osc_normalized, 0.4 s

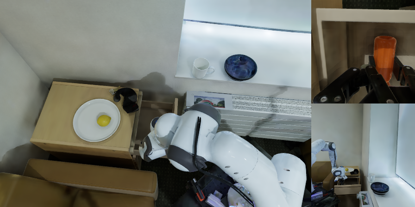R 479 86 45, -3 -2 -100, 71 70 -3, 29. Camera 205 331 1321, 35 -28 -89, -64 -77 -1

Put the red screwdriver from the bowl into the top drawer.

[-0.003, 0.002, 0.001, 0.001, -0.001, 0.009, -0.04]
